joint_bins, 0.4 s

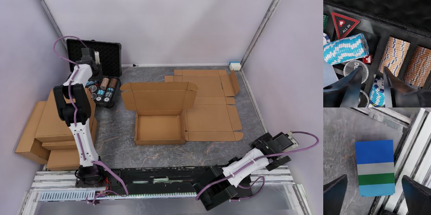R joints -63 33 21 -37 3 3, 79 -472 69, 25 -61 -75, -92 -39 0, 84. L joints 6 125 106 -33 -7 1, 540 383 105, 59 18 -78, 16 -98 -11, 30. Camera -160 26 866, 54 -2 -84, -3 -100 1

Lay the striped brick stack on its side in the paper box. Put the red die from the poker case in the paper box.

128 128 128 128 128 128 253 128 128 129 127 128 128 91
